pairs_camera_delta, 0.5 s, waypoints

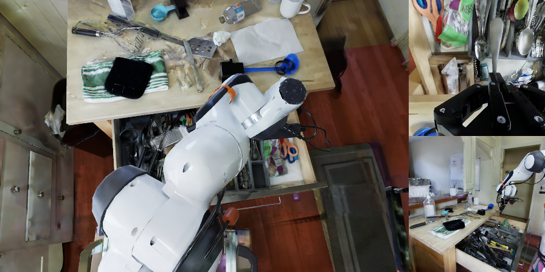R 200 -75 959, -2 9 100, -99 11 -3, 6. Camera 933, 0 -31 -95

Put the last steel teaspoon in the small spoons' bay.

position x=+13 y=+53 z=+105 rotation rx=+0.5 ry=+0.0 rz=+0.0 grip=-6
